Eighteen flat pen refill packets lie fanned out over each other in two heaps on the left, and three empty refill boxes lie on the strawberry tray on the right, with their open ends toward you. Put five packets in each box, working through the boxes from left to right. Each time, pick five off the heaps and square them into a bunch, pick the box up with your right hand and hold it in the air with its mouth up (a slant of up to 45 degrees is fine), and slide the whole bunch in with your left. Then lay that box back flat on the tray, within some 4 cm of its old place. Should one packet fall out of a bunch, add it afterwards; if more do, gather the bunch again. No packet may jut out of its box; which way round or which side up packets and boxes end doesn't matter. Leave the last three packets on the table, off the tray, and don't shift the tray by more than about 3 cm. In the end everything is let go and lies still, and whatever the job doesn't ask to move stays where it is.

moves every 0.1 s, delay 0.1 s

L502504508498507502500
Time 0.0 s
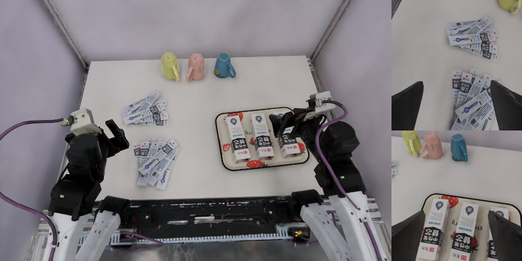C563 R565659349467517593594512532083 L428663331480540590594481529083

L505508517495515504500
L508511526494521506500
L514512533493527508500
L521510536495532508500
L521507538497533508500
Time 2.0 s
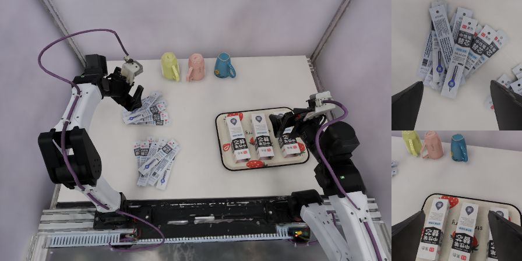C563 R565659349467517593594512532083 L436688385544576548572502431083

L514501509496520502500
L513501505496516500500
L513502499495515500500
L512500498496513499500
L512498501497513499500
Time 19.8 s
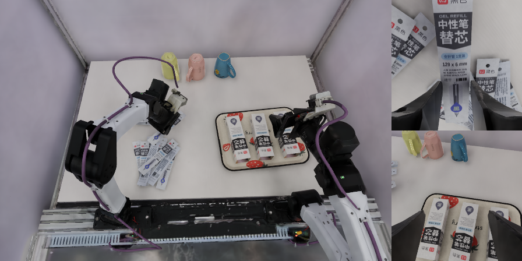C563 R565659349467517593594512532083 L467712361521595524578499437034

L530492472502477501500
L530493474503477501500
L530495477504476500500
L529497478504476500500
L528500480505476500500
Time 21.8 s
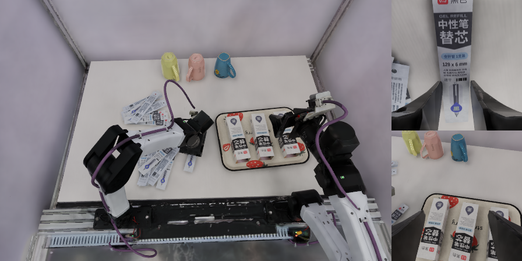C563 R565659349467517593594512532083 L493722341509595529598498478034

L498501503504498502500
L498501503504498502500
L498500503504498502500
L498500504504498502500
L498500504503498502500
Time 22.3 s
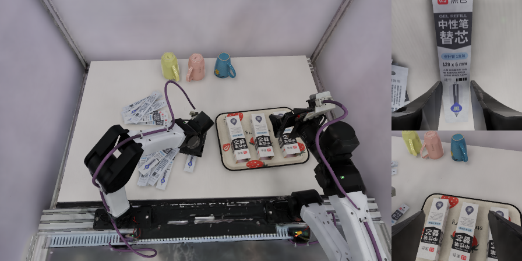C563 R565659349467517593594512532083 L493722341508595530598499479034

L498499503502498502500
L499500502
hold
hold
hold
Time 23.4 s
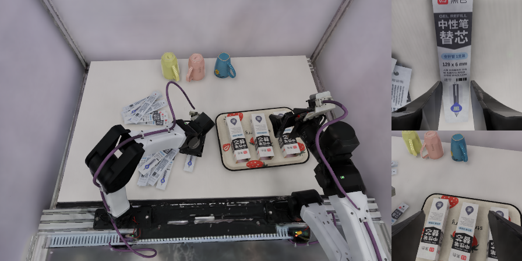C563 R565659349467517593594512532083 L492723342505595532598501481034

L501498500500501499515
L501498500500501499513
L501498500
L501498500
hold
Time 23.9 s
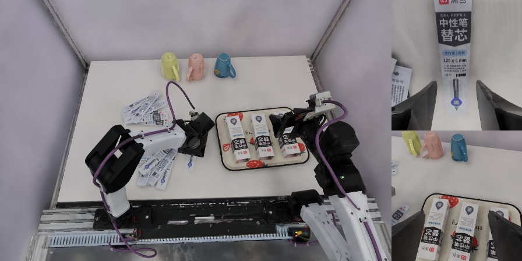C563 R565659349467517593594512532083 L492723342506595532598501481048

L501498500
hold
L500498501
hold
L500498501
L500498501
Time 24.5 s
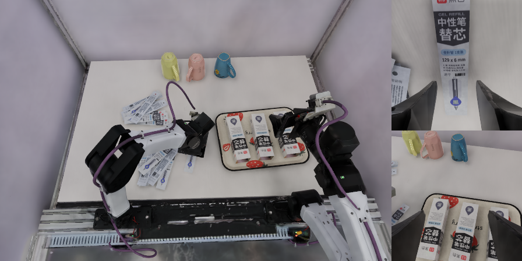C563 R565659349467517593594512532083 L492723342506595532598500480048

L500498501
L500498501
hold
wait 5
L499482500
L500463500
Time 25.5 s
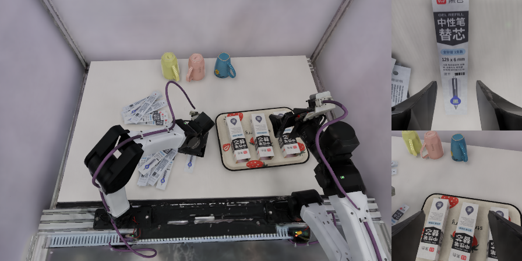C563 R565659349467517593594512532083 L492722342507595532598500480048

L491459510500501500500
L482465521500502500500
L470484526498504502500
L462498528496505504500
L464502528496507504500
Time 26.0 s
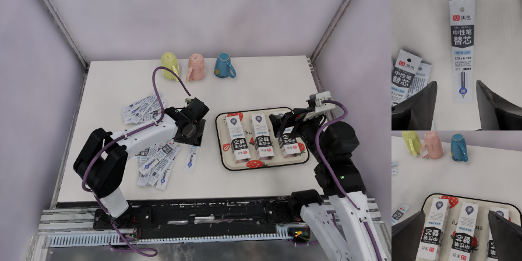C563 R565659349467517593594512532083 L486709350509593535598498480048

L469501530497509502500
L472502532497509501500
L472506533496509501500
L472510532496510502500
L472512531495510502500
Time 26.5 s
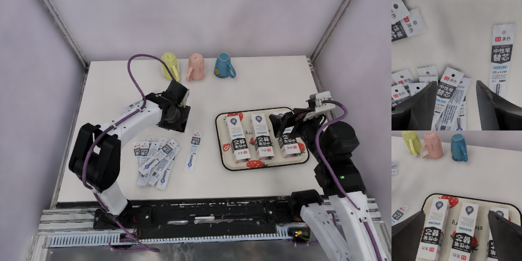C563 R565659349467517593594512532083 L473707364510593535597499474048

L472511530495510501500
L472510531496510500500
L472511531496509500500
L472513531496509500500
L473514531495509500500
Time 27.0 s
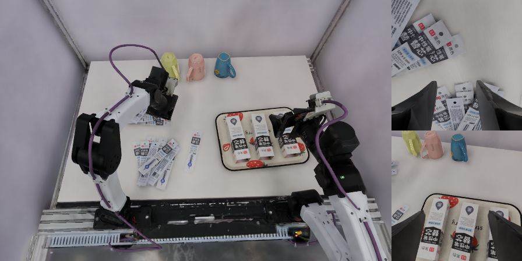C563 R565659349467517593594512532083 L461707378512593534595499468048

L473515530495510500500
L473516530495509499500
L474517528495509499500
L483516517495507499500
L486517514495507499500
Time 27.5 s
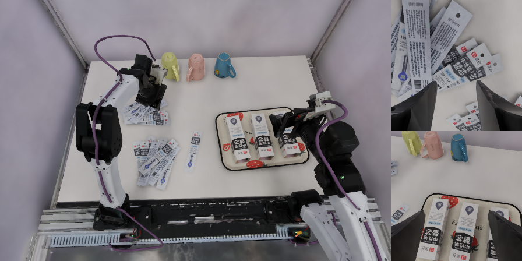C563 R565659349467517593594512532083 L448709392514593534592500462048

L488517512494507499500
L487516515495506498500
L489516511495505498500
L490519505494503498500
L494519503494503498500
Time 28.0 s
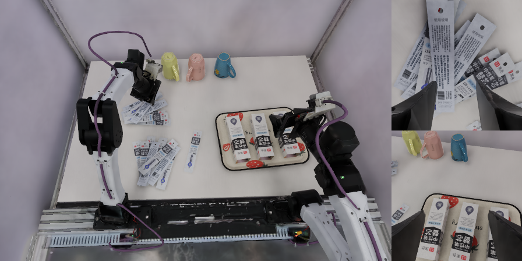C563 R565659349467517593594512532083 L443711397515593532590500457048

L497519504495503498500
L496519503495502498500
L496519502495502498500
L496518503496501498500
L496518504496501498500
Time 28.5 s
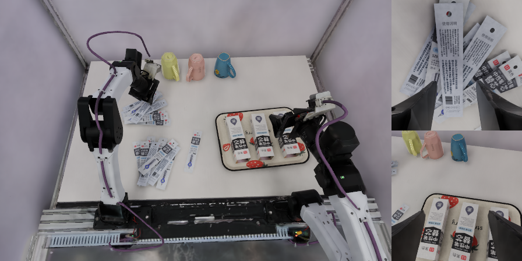C563 R565659349467517593594512532083 L441713400516594531589499455048

L496518503496501498500
L498516502496501498500
L499514499496501498500
L501513498496501498500
L502513497496501498500
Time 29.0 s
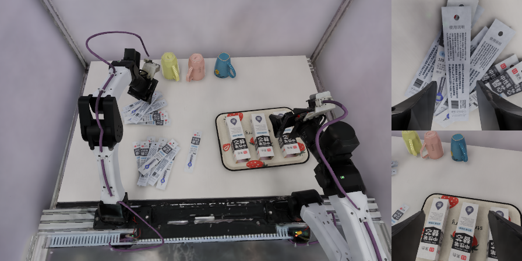C563 R565659349467517593594512532083 L440714401516594531589500455048

L501513497496501498500
L501513497496500498500
L501512497496500498500
L500508498497500499500
L500503499
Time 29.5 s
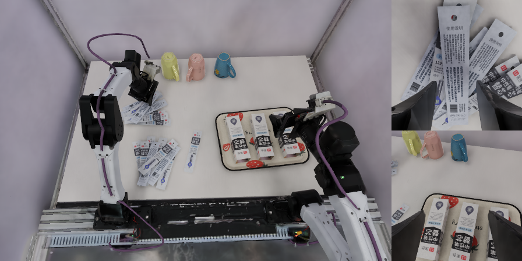C563 R565659349467517593594512532083 L440718401518594528589497455048

hold
L501498500
L500498500
hold
L500498500
L500498500
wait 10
L500502500501500502500
L499505501502499503500
L499506501502499504500
L498508501502499503500
L498507503503499503500
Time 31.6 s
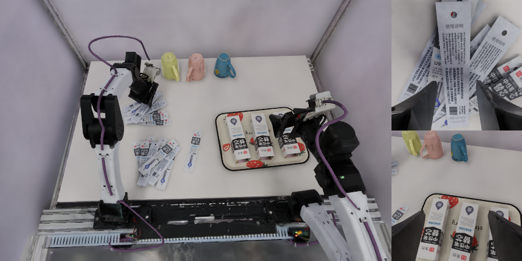C563 R565659349467517593594512532083 L439720400516595527589497455048

L499507504503499502500
L500507503503499502500
L501504504503499501500
L501503503
L501501503
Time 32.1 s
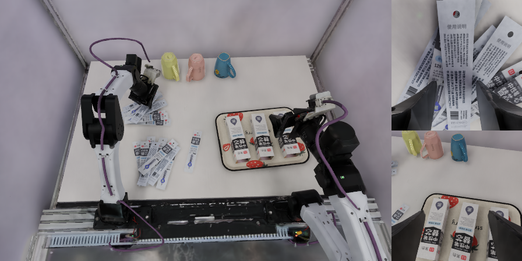C563 R565659349467517593594512532083 L439722400516595528589498455048

L501501503
L501501502
L501501502
hold
L501498502
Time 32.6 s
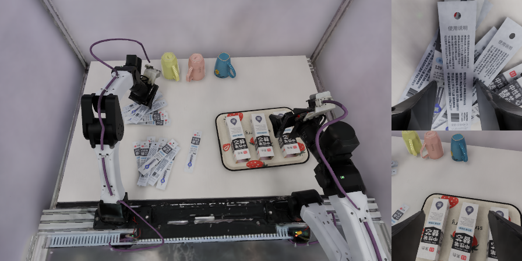C563 R565659349467517593594512532083 L439722400515595528589499455048

L501498502
L501498502
L501498502
hold
hold
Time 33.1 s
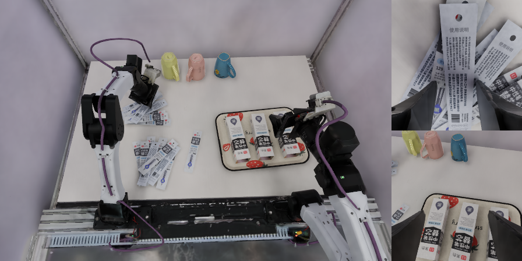C563 R565659349467517593594512532083 L439722401514594530590500456048

hold
L501499499500500500480
L501499499500500500480
L500499499500500500485
L499500499499500500495
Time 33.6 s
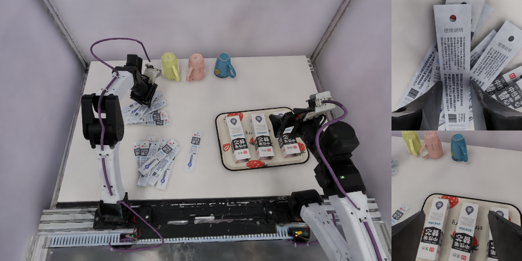C563 R565659349467517593594512532083 L440721401514594530590500456034

L499501499499500500495
L499502499499500500495
L499502499499500500505
L499502499
L499502499
L499502499
L499502499
L499502499
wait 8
L500482500
L500463500
L509459492500499500500
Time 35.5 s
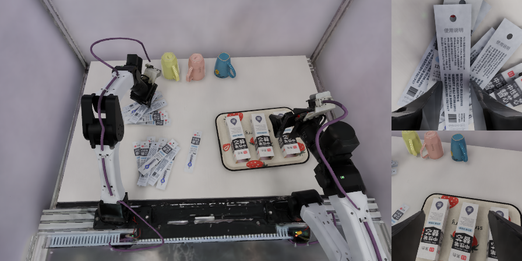C563 R565659349467517593594512532083 L439719400514595528590500456034

L517463483501498500500
L525475469500496500500
L531482463500496500500
L533487463500495500500
L531490468502493500500
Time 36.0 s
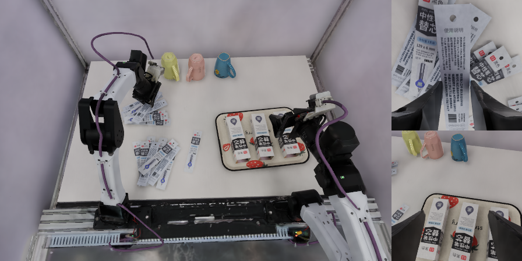C563 R565659349467517593594512532083 L448711391514595527590499457034

L530492472503492500500
L530493473504492500500
L532493474505492499500
L532493474505492499500
L532494473506491499500
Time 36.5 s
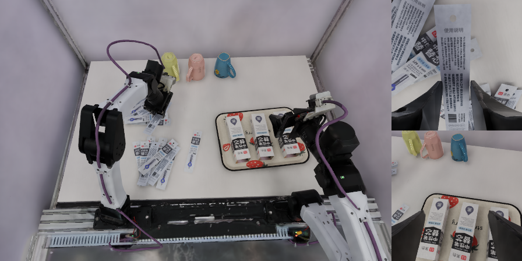C563 R565659349467517593594512532083 L460710377512596526592499461034

L532495474506491499500
L532497473505491499500
L532498473505491499500
L531500474505491499500
L531501472504491499500
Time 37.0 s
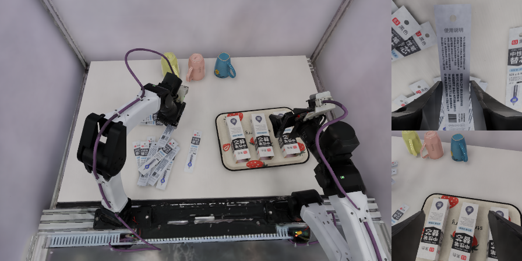C563 R565659349467517593594512532083 L474710365510596527594499466034

L530501473505491499500
L530502474505490499500
L529505474505490499500
L528506476505490499500
L519505485504491498500
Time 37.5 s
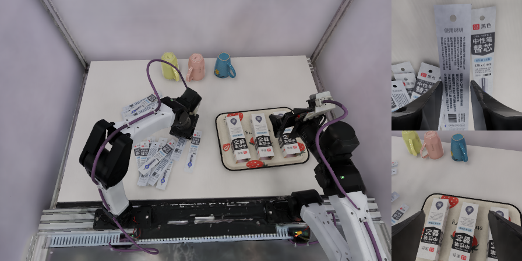C563 R565659349467517593594512532083 L486712352508596528596500471034

L515507490504492498500
L511510494505492498500
L511512494505493499500
L510512494504495500500
L509511500504496499500
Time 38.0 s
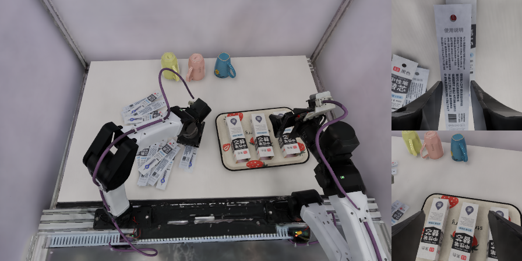C563 R565659349467517593594512532083 L491715347507595529597500476034

L506513504503497500500
L503516505503497501500
L502519504502498501500
L501516503502498501500
L502515503
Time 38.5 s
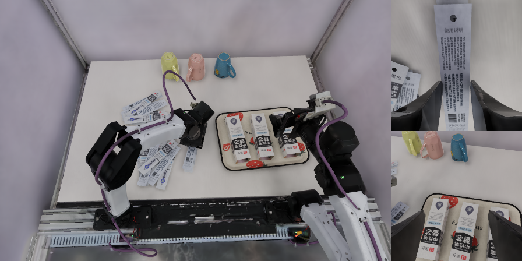C563 R565659349467517593594512532083 L493718348508595530598499478034

L503515503
L503516503
L501514502
L500511501
L500509501
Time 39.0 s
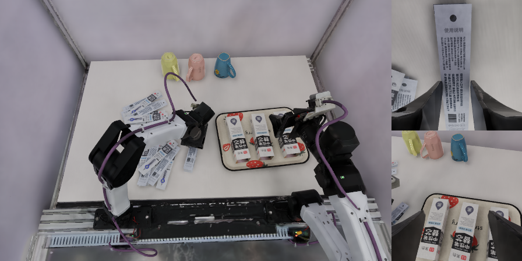C563 R565659349467517593594512532083 L494720349508595531598498479034

L499509500
L499509500
L499508500
L500506500
L500502501
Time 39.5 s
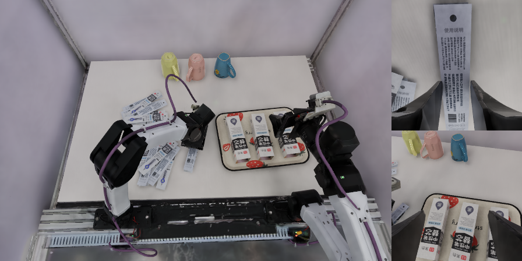C563 R565659349467517593594512532083 L494722348507595532598500479034

hold
hold
hold
hold
hold
L499499500500500500515
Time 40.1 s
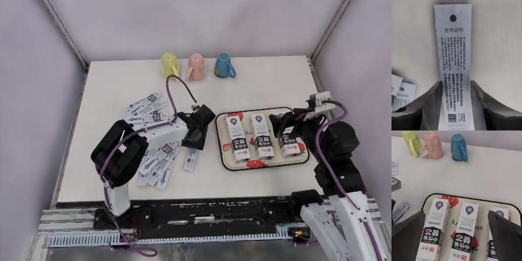C563 R565659349467517593594512532083 L494722349507594532598500480034

L500499500500500500515
L500498500500500500513
L500498500
L500480500
L500461500
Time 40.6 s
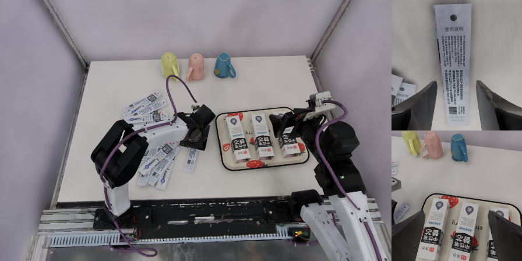C563 R565659349467517593594512532083 L494722349507594532598500480048

L490457507500508500500
L483456517502516499500
L471467523502523499500
L464479526500528501500
L463486527500531501500
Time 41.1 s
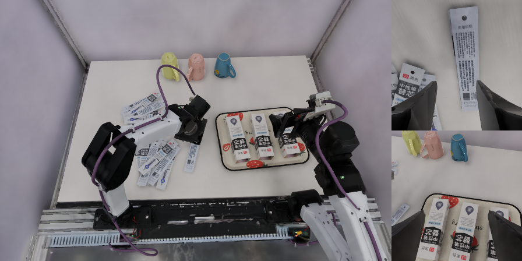C563 R565659349467517593594512532083 L486712354509594533595502468048

L466489525500534500500
L468489525500535499500
L469489525501536498500
L469490527501536498500
L471490529502536497500
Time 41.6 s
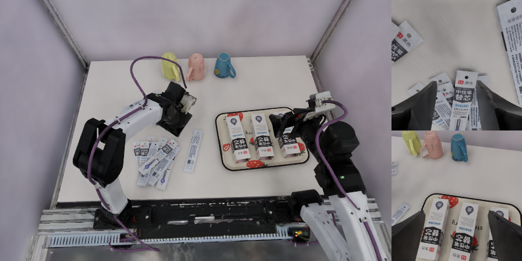C563 R565659349467517593594512532083 L471712363516595527579504439048

L471493530501536497500
L471498528500536498500
L471503525499536498500
L472504524499536498500
L483501516499529497500
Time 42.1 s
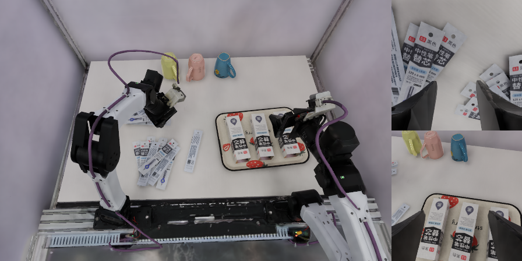C563 R565659349467517593594512532083 L456712375523595521554505416048

L486501514499527496500
L489501511499524496500
L488501513499523496500
L491501509499517496500
L493502507498514495500
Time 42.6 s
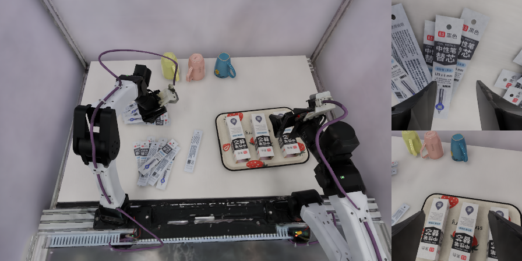C563 R565659349467517593594512532083 L449714381527595515532506405048

L497502504498511495500
L498503506498510495500
L498503505498508495500
L498502505498507495500
L498502505499506495500
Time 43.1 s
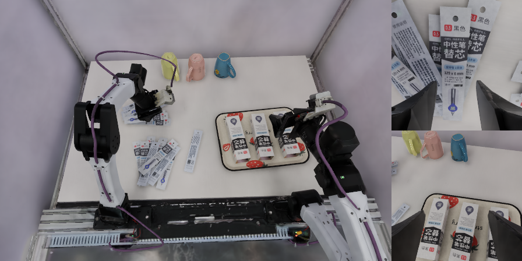C563 R565659349467517593594512532083 L446716383528595513523506403048

L499502505499506495500
L499501504499506495500
L501499503499505495500
L503498502498503495500
L504497500498502494500
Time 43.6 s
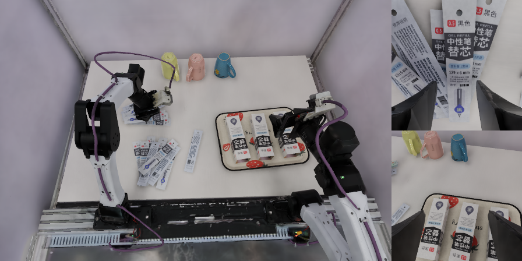C563 R565659349467517593594512532083 L445718385528595512519507402048

L504497500498502494500
L504497499498502494500
L504497499498502495500
L503497499498501496500
L503498499499501497500
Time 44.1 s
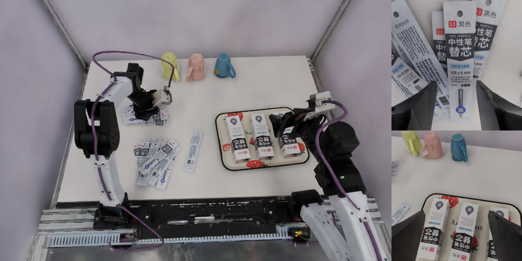C563 R565659349467517593594512532083 L445717385531594511518505402048

L502500498
hold
hold
hold
hold
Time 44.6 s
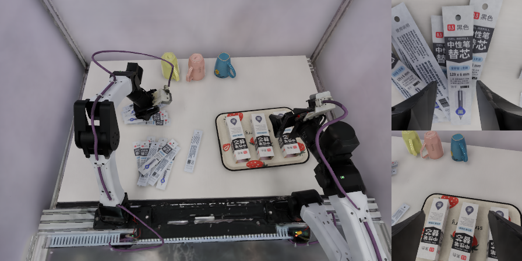C563 R565659349467517593594512532083 L446717385533594510518504402048

L499505499
L499508498
L500511497501499501500
L500512496
L500512498
L500509502503499501500
L500509503503499501500
L500509503
